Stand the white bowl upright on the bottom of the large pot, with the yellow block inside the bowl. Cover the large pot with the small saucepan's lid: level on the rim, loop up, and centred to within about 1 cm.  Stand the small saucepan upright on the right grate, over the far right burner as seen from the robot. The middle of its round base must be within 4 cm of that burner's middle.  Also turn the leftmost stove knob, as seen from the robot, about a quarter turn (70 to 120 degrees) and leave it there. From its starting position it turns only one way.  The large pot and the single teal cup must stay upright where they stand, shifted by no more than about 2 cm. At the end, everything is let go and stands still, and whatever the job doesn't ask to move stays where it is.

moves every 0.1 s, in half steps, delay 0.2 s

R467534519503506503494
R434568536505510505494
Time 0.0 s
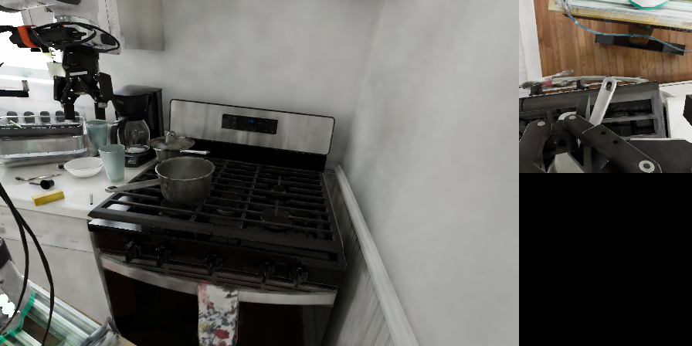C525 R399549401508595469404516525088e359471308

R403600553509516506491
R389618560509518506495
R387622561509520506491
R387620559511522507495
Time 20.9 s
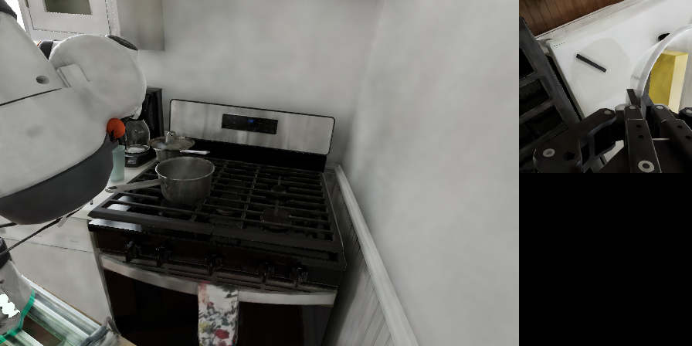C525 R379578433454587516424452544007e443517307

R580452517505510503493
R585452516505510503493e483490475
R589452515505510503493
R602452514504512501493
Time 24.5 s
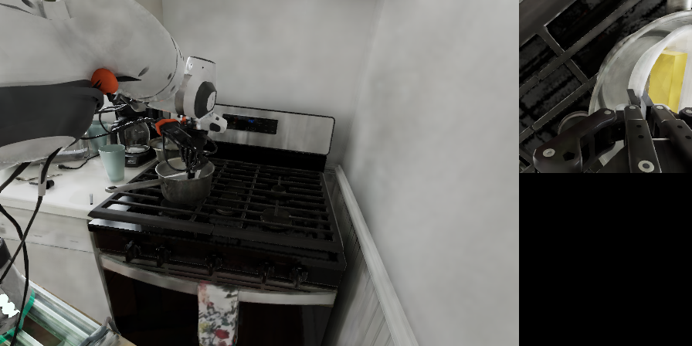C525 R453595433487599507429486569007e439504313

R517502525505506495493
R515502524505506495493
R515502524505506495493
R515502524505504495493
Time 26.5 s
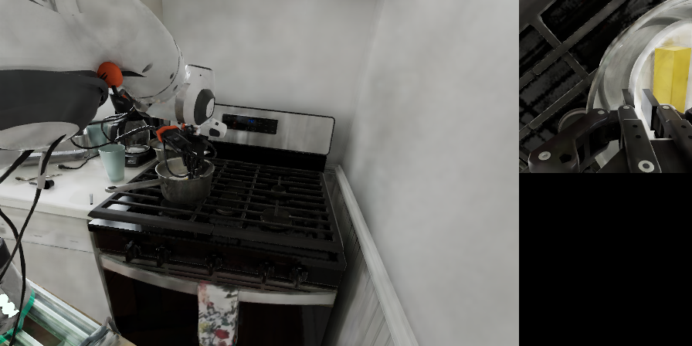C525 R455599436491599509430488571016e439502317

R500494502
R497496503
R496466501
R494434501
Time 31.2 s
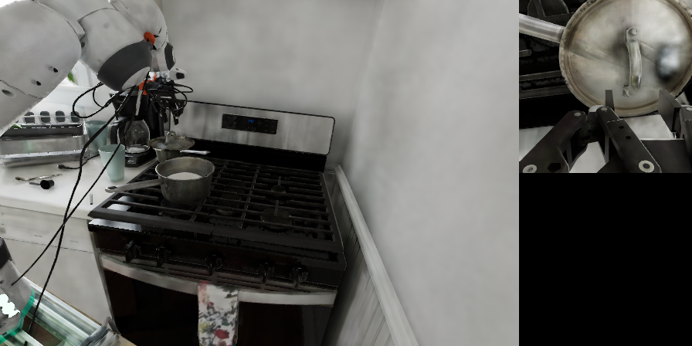C525 R415574512506598520404500527047e425498380

R497502497
hold
hold
hold
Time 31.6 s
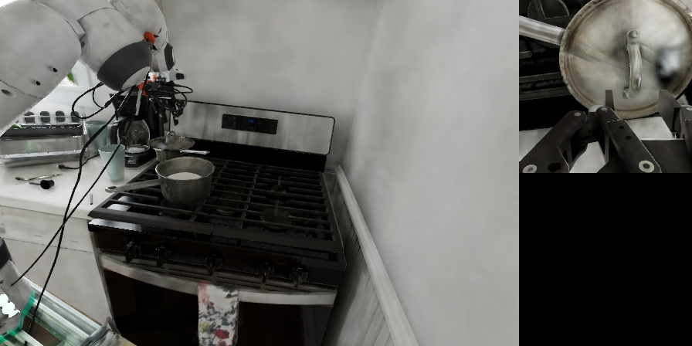C525 R415574511506598519404501526047e425498380

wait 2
R498524508
R499550512
R500564516
R500572525
R495570530
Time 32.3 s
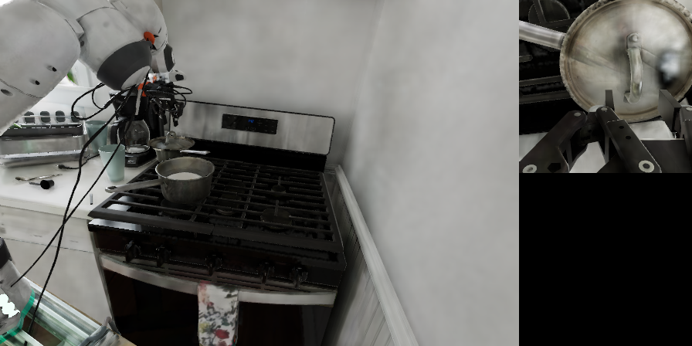C525 R415575511506598519404501527047e425498380

R494566534
R493548531503498503500
R491534529
R492520527
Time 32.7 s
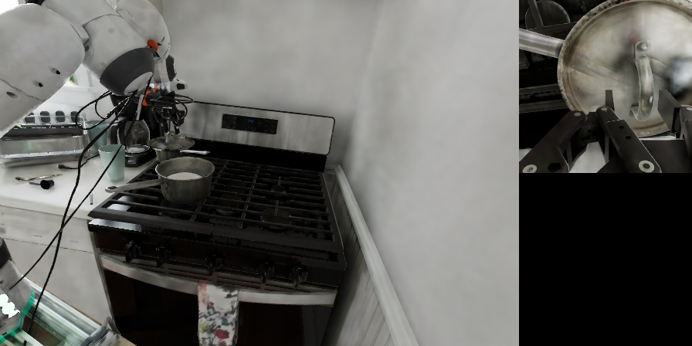C525 R416585511507598518404502527047e426500381

R493514527505498503500
R495512528505498503500
R496512526
R496514524503500503460
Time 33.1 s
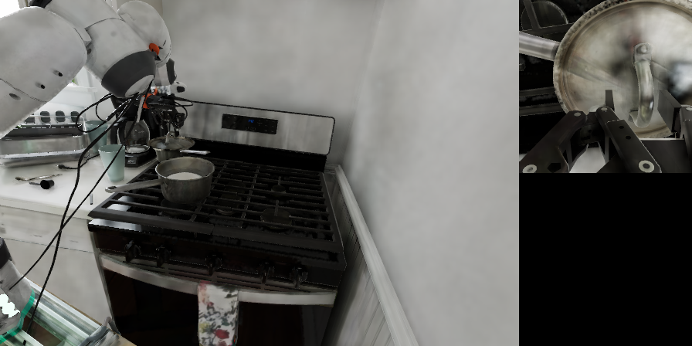C525 R415586511507598518404502527047e426502382

R498510518501500502460
R499506514501500502460
R500500508500500502465
R501498502500500500474
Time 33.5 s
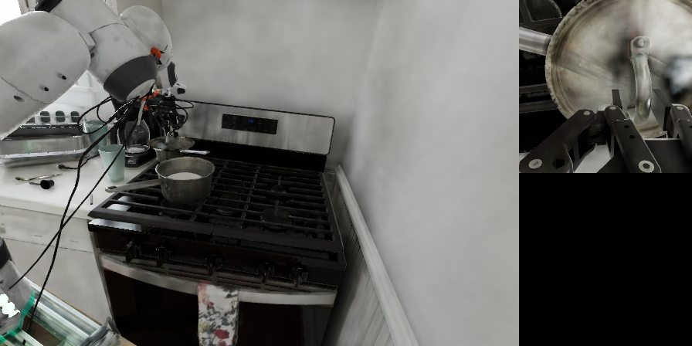C525 R415588514506598519404500527031e426503383

R502496499500500500483
R503496497500500498486
R503496497500500498486
R503496497500500498486
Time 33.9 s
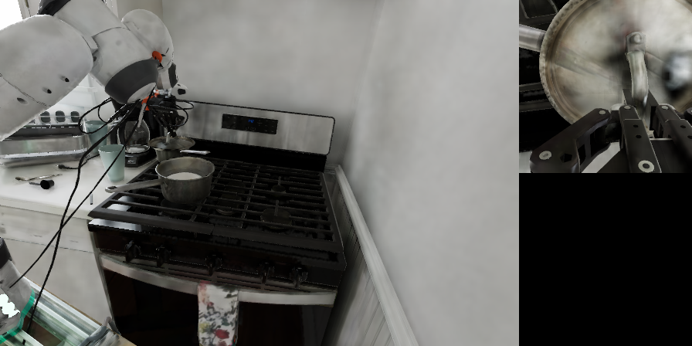C525 R415588515505598520404499527014e427504384

R503496497
R503496497
R503496497
R503498497
R502474492
R501450488
R503428478
R504412468e482444463
R526422424499506498490e490422423
R545436381499510498490
R564454347500516498490
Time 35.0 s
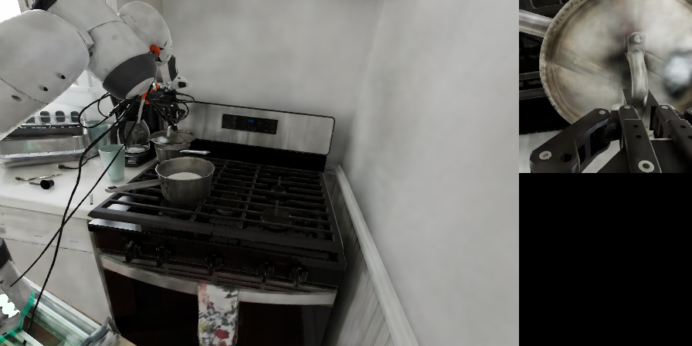C525 R416580515506597523404499528014e427501380

R571466332505520497490
R571482326505526497490
R562492326505532497490e443402344
R556500328504540499490e424408356
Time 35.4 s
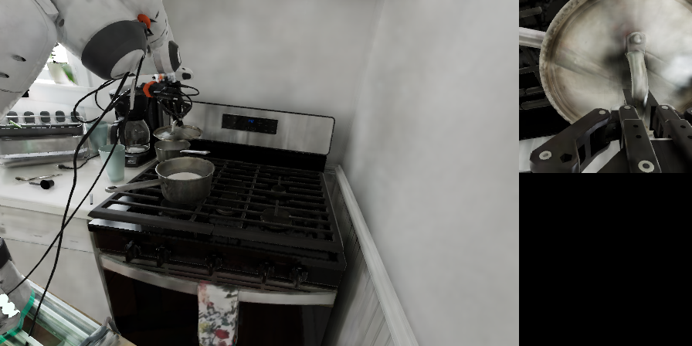C525 R427571499509596525406499534014e427491364

R553506332505546497490
R554510336505550497490
R553514340505554497490
R547514357504550499490
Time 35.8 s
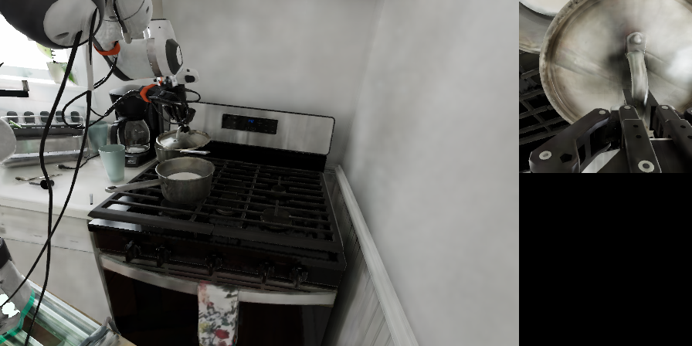C525 R439570475514595527414498551014e423481342

R545508373507546498490
R534500411509534498490
R522494442509526498490
R506486475509514498490
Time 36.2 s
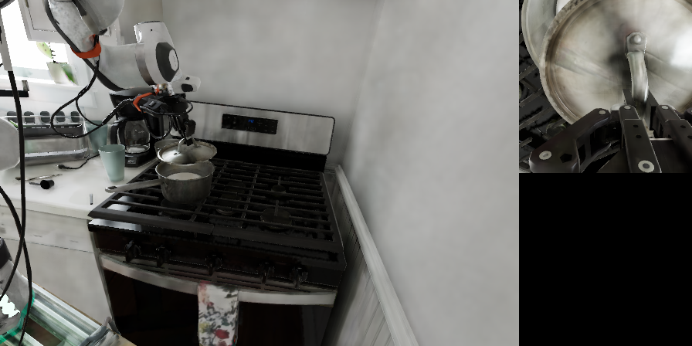C525 R448574452520595523429499570014e415477326

R497480497509508498490
R494476509509504498490
R495476513508502500490
R497476512508502500490
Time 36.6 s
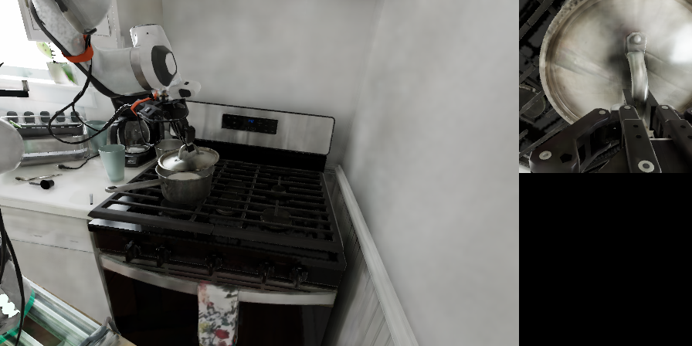C525 R450576445523595521435499576014e413476322

R499476512508500500490
R500478510506500499490
R499484506
R500492502
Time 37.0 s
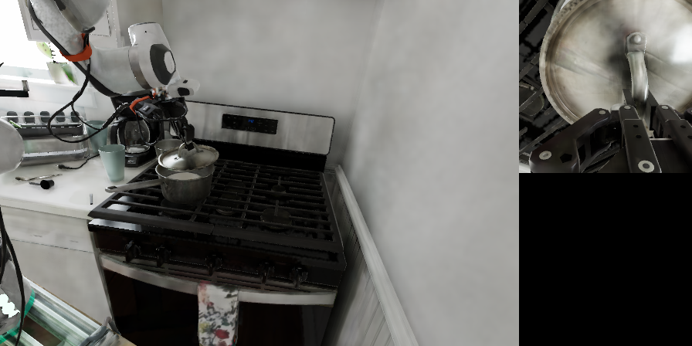C525 R450574447524594523435498576014e412476321

hold
hold
hold
hold
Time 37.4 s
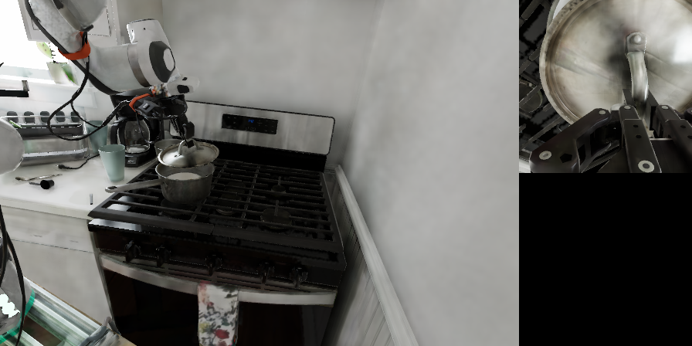C525 R450573447524594524435496576014e412476320

hold
R496524499
R494544501
R494544501
R497544503
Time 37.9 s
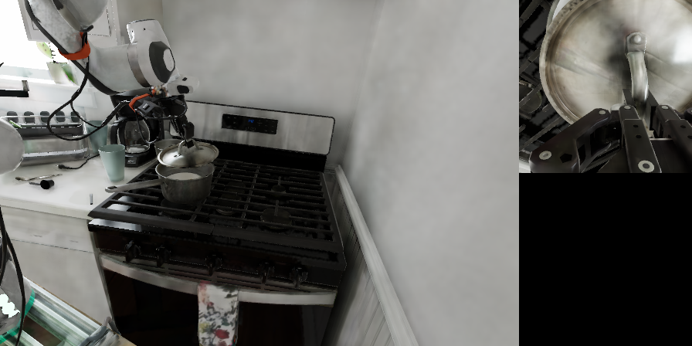C525 R449574447523594525435496576014e412476320

R502540507
R500530502
R497522495
R494516490497502497490
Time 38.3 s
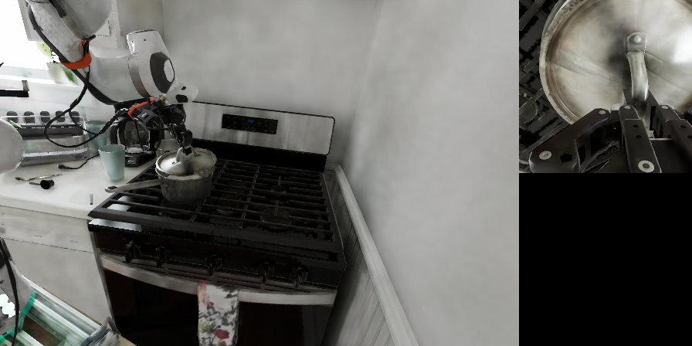C525 R448579446522594525435495576014e413476321

R495512488494502499490
R498508489
R502504492
R501502494
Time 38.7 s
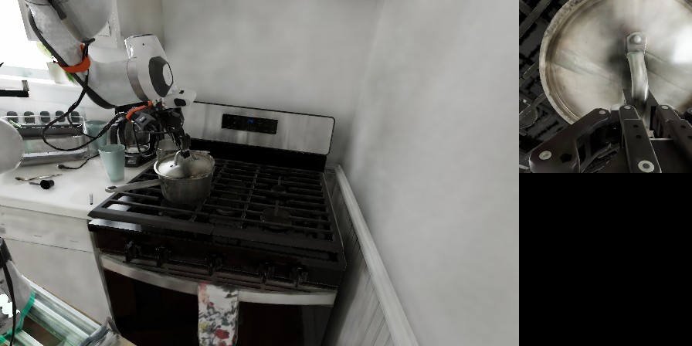C525 R447581445521595525435495576014e413476322

R501502494
R501502494
R501504494
R503510497491502502490
R502514499486502507490
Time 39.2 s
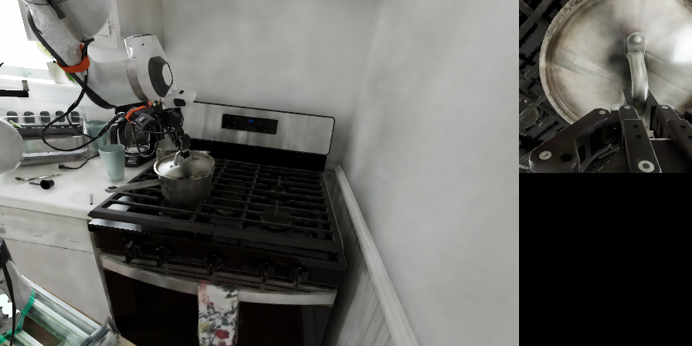C525 R447581445522595524435495576014e413476322

R502514500486500507490
R503516505483498510490
R504518507483498512490
R504518507483498512490
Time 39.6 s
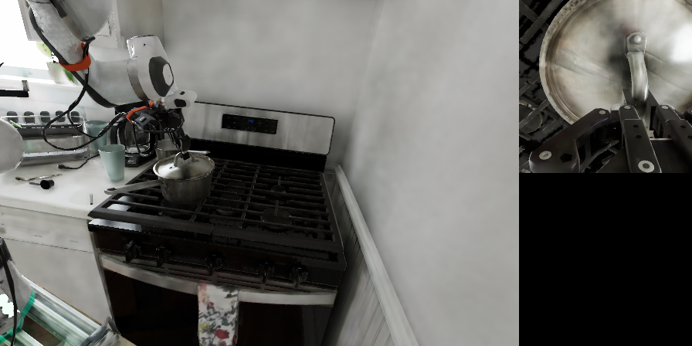C525 R447583444521596520436498577014e412475323

R502514507487498509490
R503508505490496506490
R500506502493496504490
R500506500495496505490
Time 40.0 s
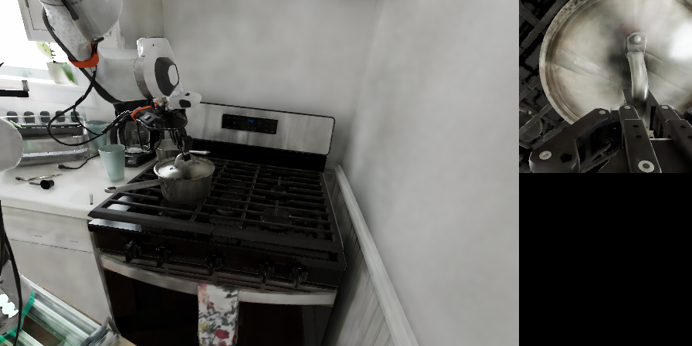C525 R447584445517597515437499577014e414476327

R500506500495496505490
R500506500495496503490
R500504500
R499504498
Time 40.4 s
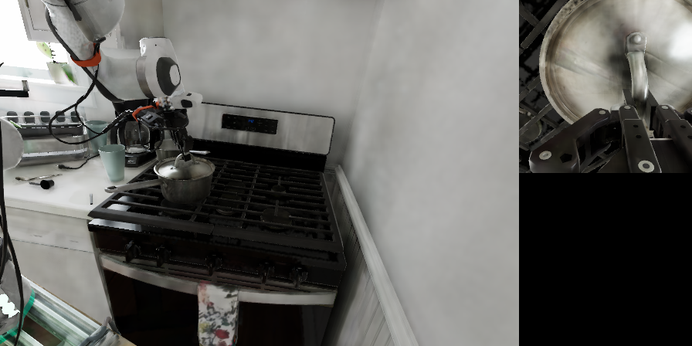C525 R447584445516598514436499577014e414476328

R499504496
R499504496
R499504496
R499504496
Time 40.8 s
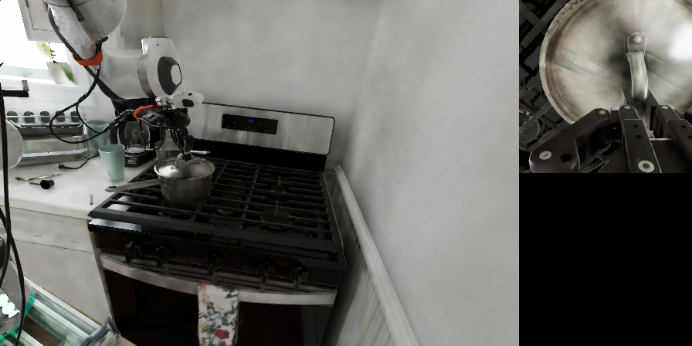C525 R447584446515598514435500576014e415476329

R499504496
R499504496
R499504496
R499504496
R499504496
R499504496
R499504496
R499504496
R499504496
R499504498
R499504498
R499504498500502500517
R499504498500502500517
R499504498500502500517
R502494507504502499509
R505486514
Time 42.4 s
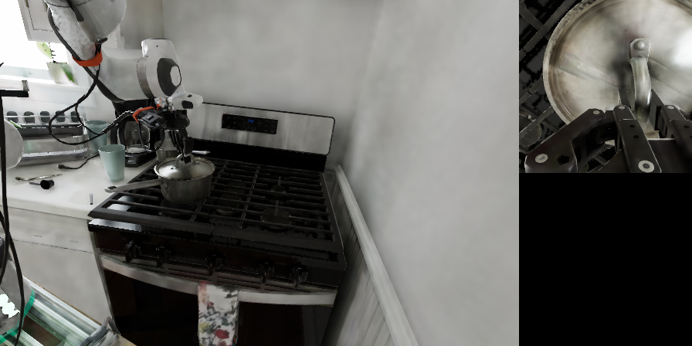C525 R447586444515598511435501576027e414476329

R505486514
R505486514
R505486514
R504490509
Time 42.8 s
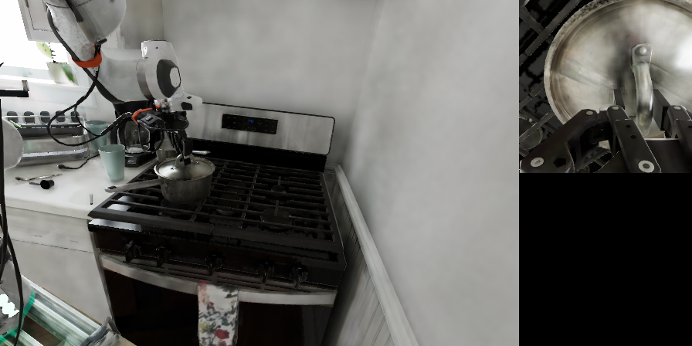C525 R447586444515598511435501576032e414476329

R503494505
R501498502
R494462499500500502500
R484426496
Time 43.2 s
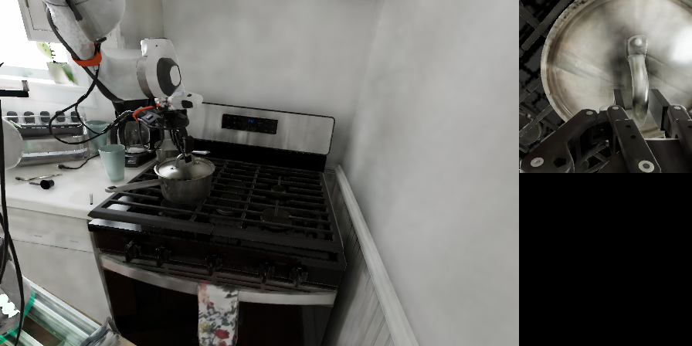C525 R447585445516598513436500577032e414475329

R458424529497518514506
R431436564494534525506
R413470596494546534506
R408494616494552532500
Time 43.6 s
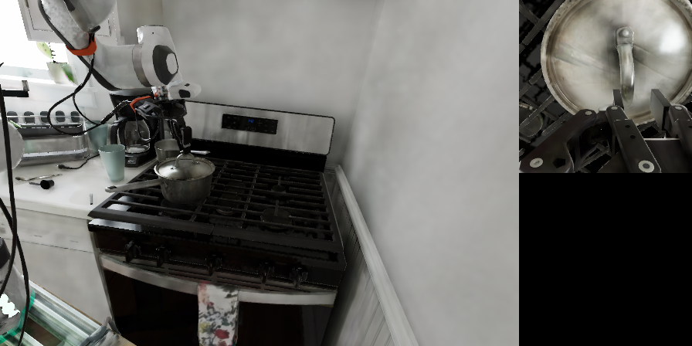C525 R445577448515598514439497579035e413475328

R413520621500556525500
R422536621506556520500
R426548620513556513500
R429558617520556511500e470504606
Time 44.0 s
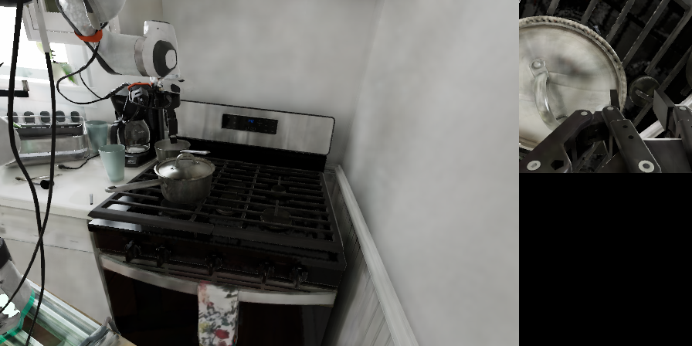C525 R430576465501599515462487592039e413474342

R432560605520552511500e477510595
R436558594518548511500
R453546567513538507500
R468538548507528504500
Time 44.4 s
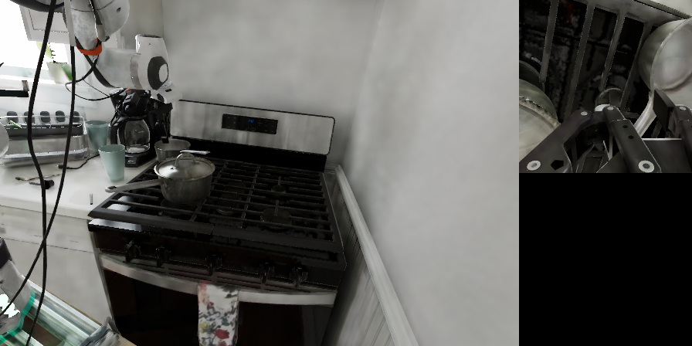C525 R418582483500596527489474596039e410475356

R487530521501516502500
R497526505498508501500
R501524496
R499524494
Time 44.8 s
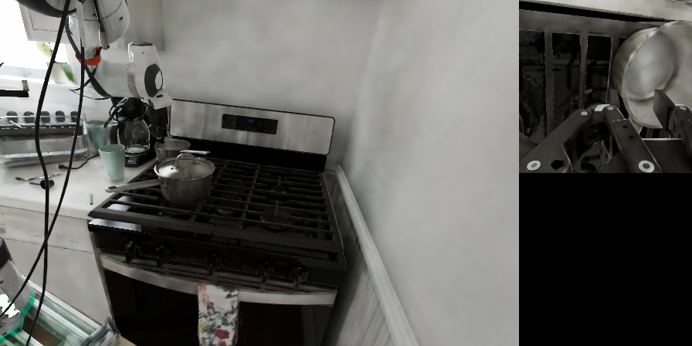C525 R413585492501594533503467594039e408476363

R496524493
R494526492
R494524492
R494518492
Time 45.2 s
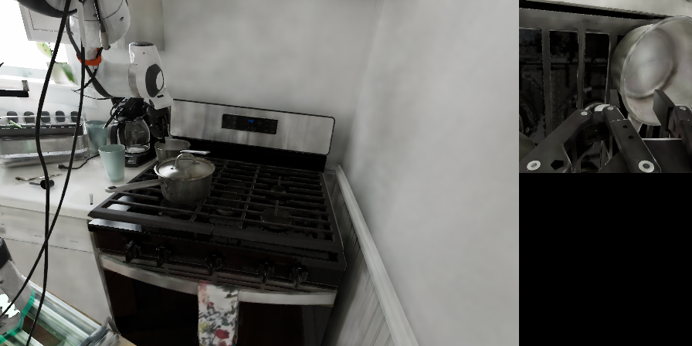C525 R414585492502594533504467594039e408476364

R495514495
R497510495
R497508495
R499504496
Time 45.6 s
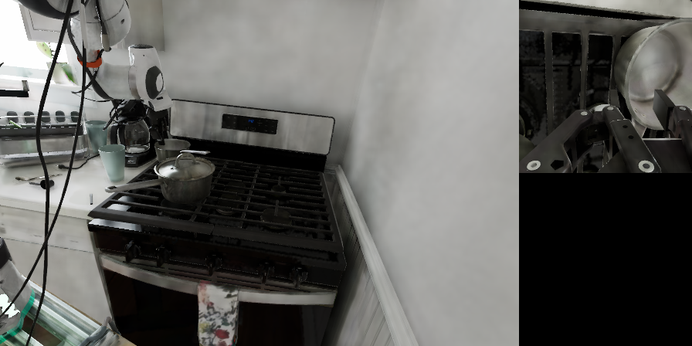C525 R413587492502595532504468595039e408477365

hold
hold
hold
hold
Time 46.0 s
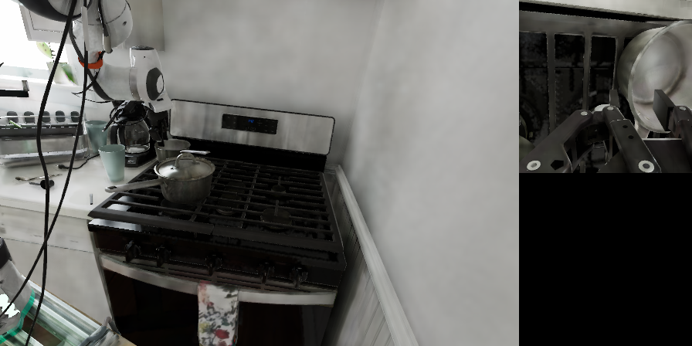C525 R413588491501595531504469595039e409477365

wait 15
R501526504
R503552511
R502570517
R496578526
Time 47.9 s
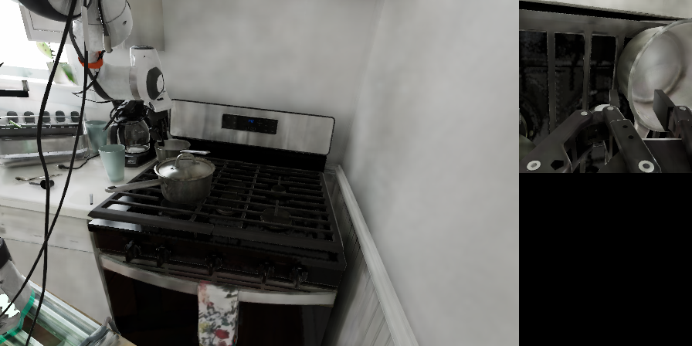C525 R414589491502595531504469595039e409478365

R492574535505500505500
R491568539505500505500
R490550535507500506500
R489534530507498506500
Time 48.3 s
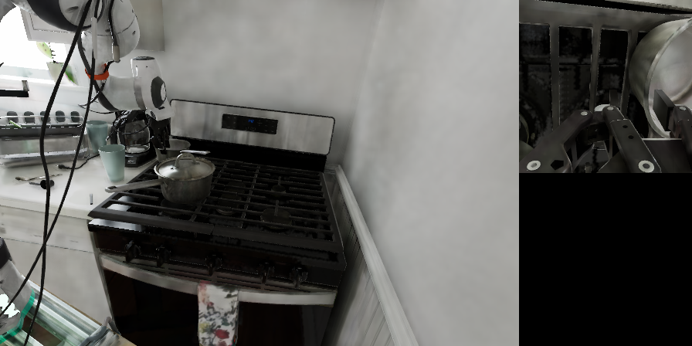C525 R415597491504596528504472596039e411480369

R490522526507498506500
R490516522505498503500
R489514520505500503500
R489516518505498503500
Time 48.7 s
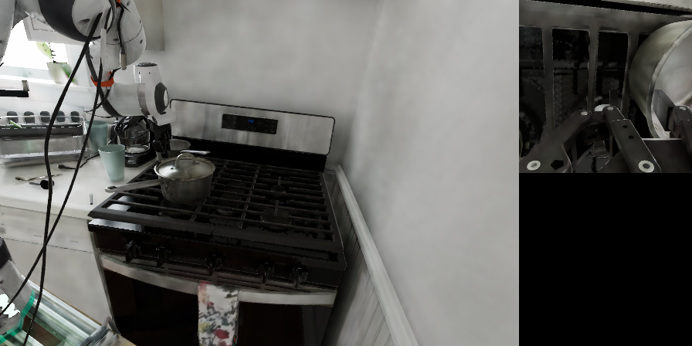C525 R415601493503596529504471596039e414483372

R490516514505500505461
R493512511503500503461
R499508506501500502464
R500502502500500500474
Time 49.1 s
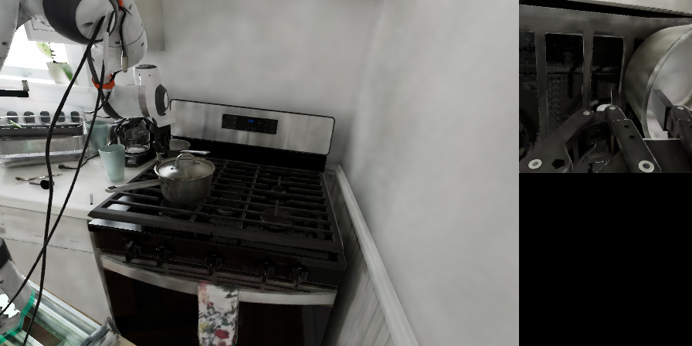C525 R414602494502595530504470595031e414484373

R500498500500500500482
R499502494498500500491
R499500494498500500491
R499500494498500500491
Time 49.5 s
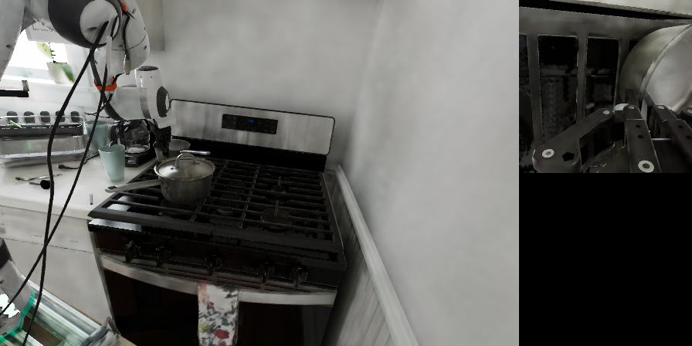C525 R414603496501595532504468595009e415485374

R499502494
R499502494
R499500494
R499500494
R499476494
R499450494
R526438488498506500491
R555426486498514500491
R558432489500512498491e471464468
R574442491503516497491e473470475
R584450493503518495491
